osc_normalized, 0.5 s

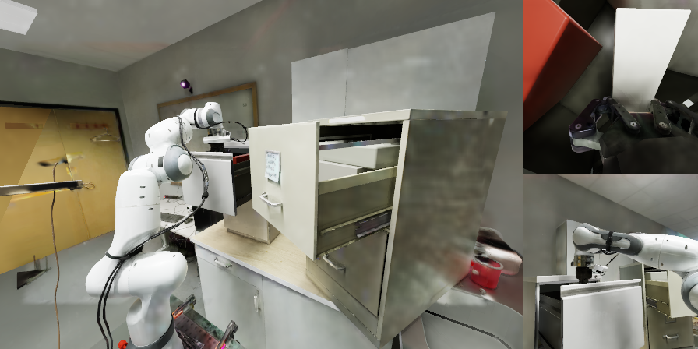R 569 235 547, 3 2 -100, -67 75 -1, 56. Camera -176 -552 734, 81 54 -23, 54 -84 -5

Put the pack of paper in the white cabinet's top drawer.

[0.000, -0.001, -0.131, -0.008, -0.004, 0.000, 0.61]
